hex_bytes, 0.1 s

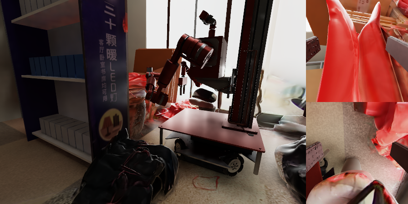R 311 246 1525, 0 100 1, 48 -1 88, 94. L -23 88 1365, 4 14 99, -1 99 -14, 94. Camera 626, 0 22 98, 100 -1 0

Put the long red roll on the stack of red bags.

80080080080080080000780281B845800800800003
